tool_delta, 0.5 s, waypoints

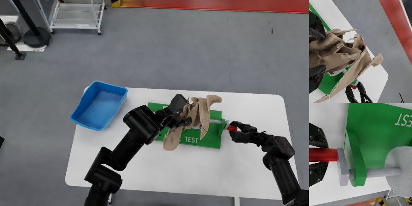R 385 1306 500, -36 76 54, 12 -54 83, 27. L 124 1103 493, 55 71 44, 62 1 -78, 52. Camera 1354, -2 89 45, 100 2 0

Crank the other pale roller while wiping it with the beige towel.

R500500500500500500473 L505488518503500496463
